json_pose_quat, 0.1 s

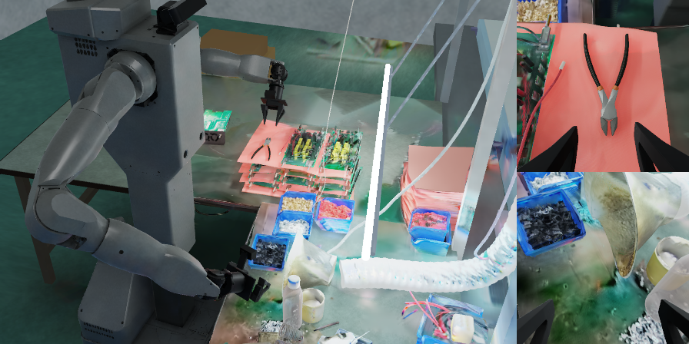R 462 -307 147, 32 78 -54, 93 -36 4, 83. L 239 485 206, 7 -70 -71, -100 -9 -1, 45. Camera 881 -1455 1362, -28 78 -56, 94 34 0
{"right": {"position": [0.462, -0.307, 0.147], "rotation": [0.258, -0.718, -0.504, -0.406], "gripper": 0.083}, "left": {"position": [0.239, 0.485, 0.206], "rotation": [0.254, 0.682, -0.624, 0.284], "gripper": 0.045}}

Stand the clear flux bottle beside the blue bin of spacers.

{"right": {"position": [0.507, -0.350, 0.140], "rotation": [0.265, -0.726, -0.438, -0.460], "gripper": 0.085}, "left": {"rotation": [0.254, 0.682, -0.624, 0.285]}}
